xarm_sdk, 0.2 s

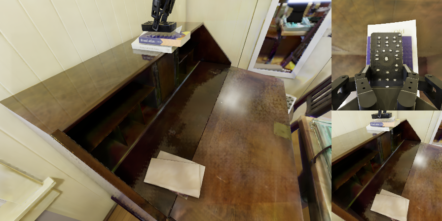R 771 -96 332, 39 3 -92, 8 -100 0, 54. Camera 423 419 444, 42 -59 -69, -85 -52 -7
arm.set_servo_cartesian([770.8, -96.1, 332.2, 179.7, -22.7, 4.7])
arm.set_gripper_position(545)

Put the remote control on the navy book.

arm.set_servo_cartesian([773.0, -93.7, 319.1, 179.9, -22.5, 4.7])
arm.set_gripper_position(143)
